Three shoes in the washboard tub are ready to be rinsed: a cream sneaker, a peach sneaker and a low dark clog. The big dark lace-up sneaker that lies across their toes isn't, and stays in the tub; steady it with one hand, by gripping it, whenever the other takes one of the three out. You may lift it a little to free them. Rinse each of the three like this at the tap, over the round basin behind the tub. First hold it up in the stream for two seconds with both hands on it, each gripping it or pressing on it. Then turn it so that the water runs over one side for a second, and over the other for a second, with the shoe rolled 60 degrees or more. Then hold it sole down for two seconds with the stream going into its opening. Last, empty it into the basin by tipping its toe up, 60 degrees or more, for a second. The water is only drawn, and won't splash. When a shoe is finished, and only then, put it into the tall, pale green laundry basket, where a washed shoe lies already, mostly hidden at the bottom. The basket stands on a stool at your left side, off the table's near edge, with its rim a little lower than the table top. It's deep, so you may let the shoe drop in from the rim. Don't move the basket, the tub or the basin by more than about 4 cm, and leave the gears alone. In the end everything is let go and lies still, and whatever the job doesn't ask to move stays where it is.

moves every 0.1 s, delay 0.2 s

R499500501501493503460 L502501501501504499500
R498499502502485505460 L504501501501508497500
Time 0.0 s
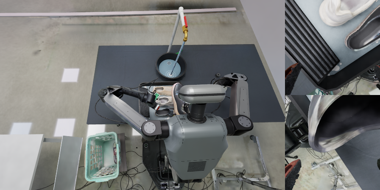C569 R605748308493599485553517583091 L524745319515598514582495442092

R498498502502483506472 L505502503501509497500
R498498503502484506491 L504504504501508497500
R498498505502484506500 L506504504501509497500
R498497505503484507500 L507504503501509497500
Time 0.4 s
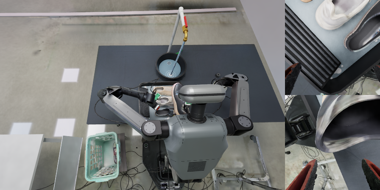C569 R603748308488598484533519593051 L525745320519597514574495433092

R497497506503484507500 L508504504501509497500
R498497506503484506500 L507505504501509497500
R497497506504485506500 L507505504501508497500
R497497507505485506500 L507505504501508498500
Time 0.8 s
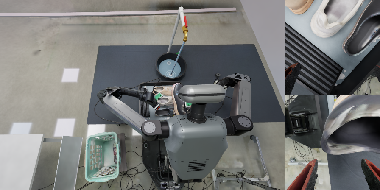C569 R602747309482597483506518598051 L528746322524596513564495423092

R497497506505484506500 L508504504502509498500
R497497506505484506500 L509504504502509497500
R497497506505485506500 L509504503502510497500
R497497507505485506500 L508505504502509497500
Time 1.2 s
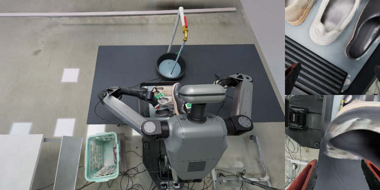C569 R600746310477596484480512597051 L530748325528595513553496416092

R497497507506484506500 L509505504503509497500
R497497506506485506500 L508505504503509497500
R497497506506485506500 L509504503502509497500
R497498506506485506500 L508504504502509498500
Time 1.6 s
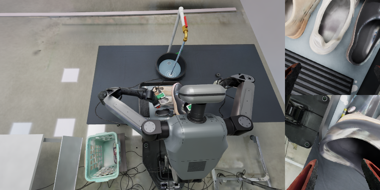C569 R599746311472595484457502590051 L533749327533593513541498409092

R497498507507485506500 L509504504503509498500
R497497506507485506500 L510504504504509497500
R498497505507485506500 L509505503504509497500
R498498506507486505500 L508505503503508497500
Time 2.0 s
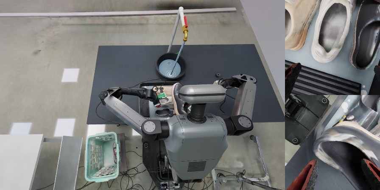C569 R597745313466593485437489577051 L536750330537592513529502404092

R499499504504492503500 L506504500501505498500
R498499503504492503500 L505503501502505499500
R498498504506489504500 L507503502503507498500
R499498504505491504500 L507502501502506498500
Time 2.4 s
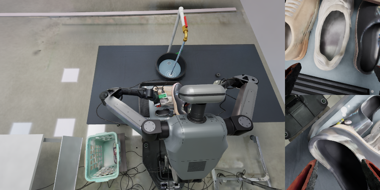C569 R596744314462591486425479563051 L538751332540591513519506402092

R499499504505492503500 L505503501502505498500
R499499503506490503500 L506503501503506498500
R499499502505490504500 L505503501502506499500
R500499501503495502500 L504502499501504499500
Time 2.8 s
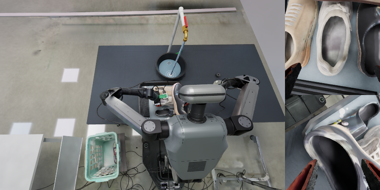C569 R595743315459590487419470550051 L540752333543589514511510401092

R501500502503496501500 L504501500501503498500
R499499502505492502500 L504502499502505498500
R499499502505491503500 L503502500502505499500
R500500501503494503500 L503502500502504499500
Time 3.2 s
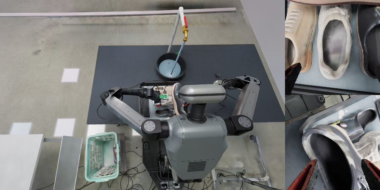C569 R594743316457589488415464539051 L542752334545588514504513401092

R500500502503494502500 L503502500
R500500502504493502500 L503502500
R499500502505493502500 L504502500
R500500502505494502500 L504501500
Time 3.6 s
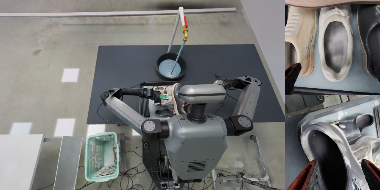C569 R594743316454588488413459527051 L542753335546588514501516401092

R501500500503496502500 L503501499
R501500501503495502500 L503501499
R500500501505492502500 L503502500
R499499502505492503500 L504502500
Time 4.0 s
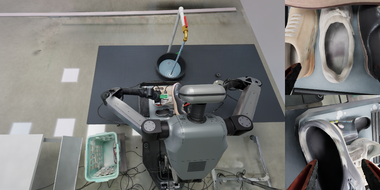C569 R593743316452587490413454517051 L543753335546588514501516401092

R500499501504494502500 L503501499
R501500502505493502500 L503501499
R500500501508489503500 L503502500
R500500501506491503500 L503501500
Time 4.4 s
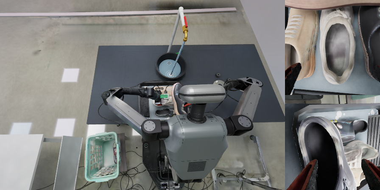C569 R593742317450586490413450504051 L543753336546588514500516401092

R500500501507490503500 L503501499
R500500502509488504500 L503501499
R501501500505493502500 L503501499
R502501500 L502501499
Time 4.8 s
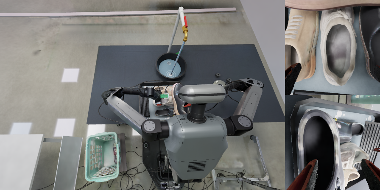C569 R592742317447584492417446484051 L544754336546588514500516401092

L501501498
L501501498
L501501498
hold
hold
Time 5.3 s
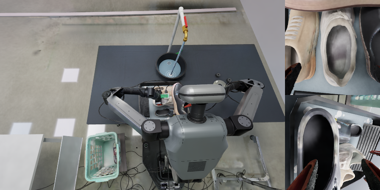C569 R592742317446584492419446480051 L544754336546588514500516401092

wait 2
R498504500501500501500 L503504500
R496508500 L506509501
R496510498 L508512500499500499500
R495510498500499501500 L508513500
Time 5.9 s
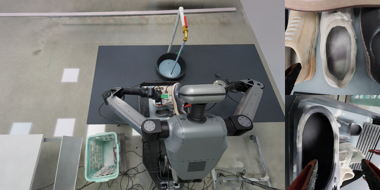C569 R592743317446584493419445479051 L545755336546587514500516401092

R493510499 L508513500
R494511498 L508513500
R493511498500500501500 L508513499
R493510498 L508513499
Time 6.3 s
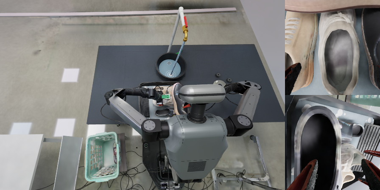C569 R590746317445583493420445478051 L548759337547587514501516401092

R493510497 L508513500
R493510497 L507513500
R495507498 L505509500
R496506498 L505508499
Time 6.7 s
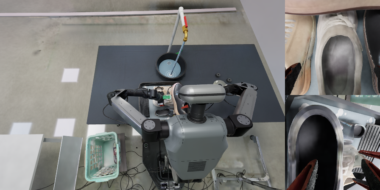C569 R588750317444583494420444478051 L551764337548587514501515401092

R495506499 L504509501
R495506499 L504509500
R495506498 L504508500
R495506499 L504507500
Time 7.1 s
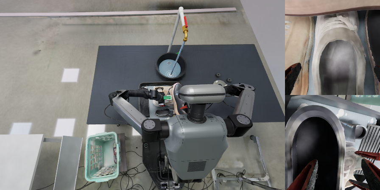C569 R587752317444583494420444478051 L553767338548587514501515401092

R495506498 L504507501
R496505499 L503507500
R497504499 L503506500
R497504499 L502506500
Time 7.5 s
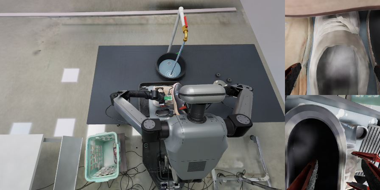C569 R586754317444583494420444478051 L554769338548587514501515401092

R496504498 L502505501
R496504499 L502505501
R497503499 L502504501
R497503499 L502504500
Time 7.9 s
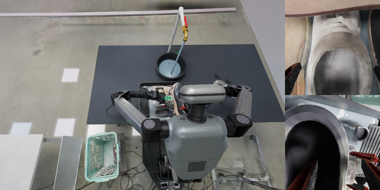C569 R585755316444583493420444478051 L555771338548587514501515401092

R497502499 L501503500
R497502499 L501503500
R498502499 L501503501
R498503499 L502503501
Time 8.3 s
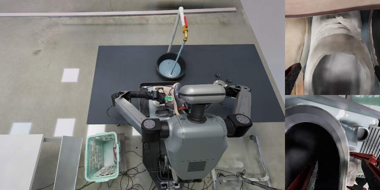C569 R584756316444583493420444478051 L556772338548587513501515401092

R498503499 L502503500
R497502499 L501503500
R497502499 L501503500
R497502500 L501503501
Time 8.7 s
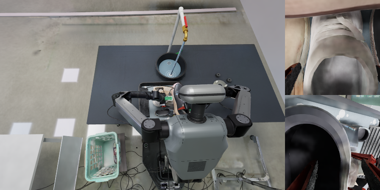C569 R584757316444583493420444478051 L556773338548587514501515401092

R498503500 L501503501
R498502499 L501503500
R497502499 L501502500
R497502499 L502502500
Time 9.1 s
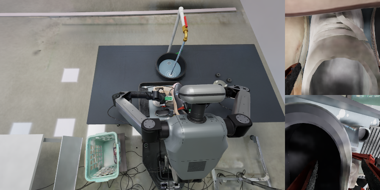C569 R583757316444583493420444478051 L556774339547587514501515401092

R498502499500500501460 L501502501500500500460
R499501499500500501460 L500501501500500500460
R499501499500500500463 L500501499499500500460
R499500499500500500481 L500501498498499500460
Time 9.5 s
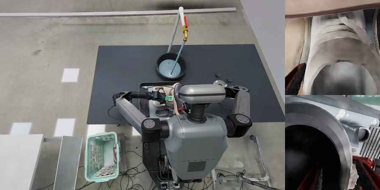C569 R583758316444582494420444478028 L557775339547587515501516401072

R501502501500500499491 L500501498498499500460
R501502501500500499491 L500501498498500500460
R501502501500501499491 L499501498498500500460
R501501501 L500501498
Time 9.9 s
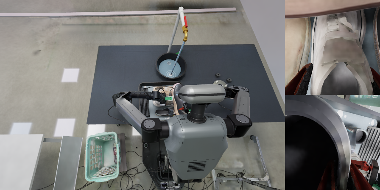C569 R582757316443582493421443477010 L557775340548587515500516401062

R501502500 L500501498
L500501498
L500501498
L500501498
L500501498
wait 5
R502498503501500500491 L497499499500500501490
R504495505502500500491 L495498499
R505492508504500500491 L492497499500500502490
R506490510505500500491 L491496499
R503486510506499503491 L486494500501500504490
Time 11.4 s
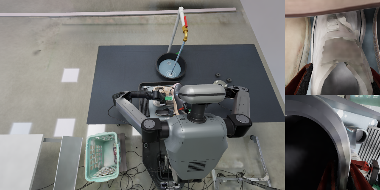C569 R583758316444583494420444478010 L557775339548587514500515401061

R500483508507498504490 L482492503502500505490
R498486506506497503490 L481490506503500505490
R496489504504497503490 L481488510504500504490
R495490502503497504490 L486489512505500503490
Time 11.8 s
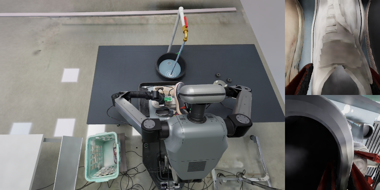C569 R586757319445584497418446478010 L554774336545589510500511401061

R495491502503498503490 L487488513506500503490
R495491503503498503490 L487486514506500503490
R495491502503497503490 L486484514506501502490
R496492501503498503490 L486483516507501501490
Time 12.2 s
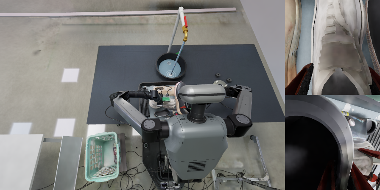C569 R586756319446584498418447478010 L548773335540591508500509400060

R496494499501499503490 L487482516508501500490
R497497498 L487482516508501500490
L487481516507501500490
L488481517507500499490
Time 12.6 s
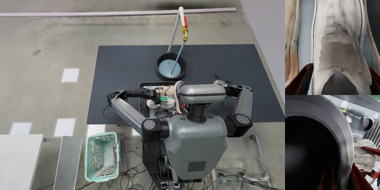C569 R585754320444583499420445475010 L542770335537593507500508400060

L489480518508500499490
L488481517508501499490
L488481516507501499490
L488480516507501499490
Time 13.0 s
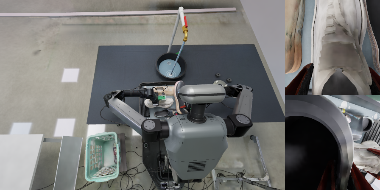C569 R585754320443582499420445475010 L537767335536593507500508400060

L488480517508501499490
L488480518508500499490
L488480517508500499490
L489479516508501499490
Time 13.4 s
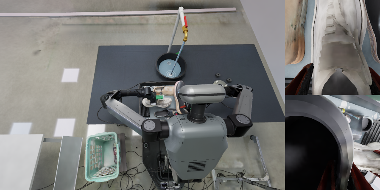C569 R585754320443582499420445475010 L533764335536593507500508400060

L489479516507501499490
L489479517507501499490
L489479518508500499490
L489479518508500499490
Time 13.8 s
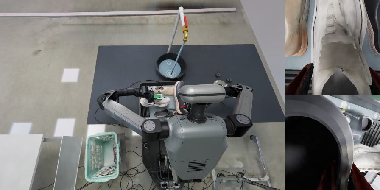C569 R585754320443582499420445475010 L528760336537593507499507400060

L489479517508501499490
L489479517508500499490
L493483516508500499490
L494483516508501498490
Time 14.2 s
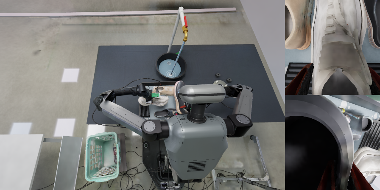C569 R585754320443582499420445475010 L524755337537593507500508400060

L495482515507501497490
L494483516507500498490
L492484517508500498490
L494484516507500498490
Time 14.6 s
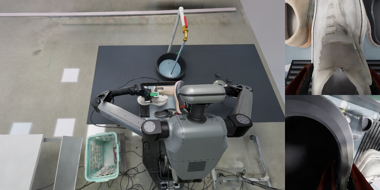C569 R585754320443582499420445475010 L522752337539592507499508400060

L494484516507500498490
L495484516508500498490
L495485516508500498490
L495486515507500498490
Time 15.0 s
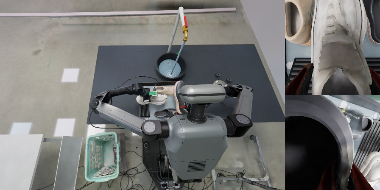C569 R585754320443582499420445475010 L520750338542591507500508400060

L496486515507500498490
L496486515507500499490
L496487515507500499490
L497487515508501499490
